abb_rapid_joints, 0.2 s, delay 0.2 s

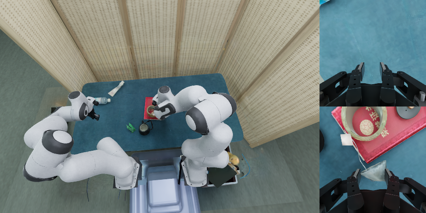R joints -21 4 48 -150 -7 152 -65, 384 -46 95, -1 0 -100, 80 -60 0, 46. L joints 131 31 -91 -147 47 135 -20, 351 502 127, 0 0 -100, -38 -92 0, 32. Camera -190 -9 1214, 50 0 -87, -4 -100 -2
T_ROB_R: MoveAbsJ [-20.5,4.1,47.8,-149.6,-6.6,152.0,-65.1], vmax, fine, tool0;
T_ROB_R: g_MoveTo 46.2;
T_ROB_L: MoveAbsJ [131.4,30.9,-91.3,-146.7,46.9,135.2,-20.1], vmax, fine, tool0;
T_ROB_L: g_MoveTo 32.2;

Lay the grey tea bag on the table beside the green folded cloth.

T_ROB_R: MoveAbsJ [-24.1,-1.9,45.5,-154.9,3.0,153.5,-79.5], vmax, fine, tool0;
T_ROB_R: g_MoveTo 6.1;
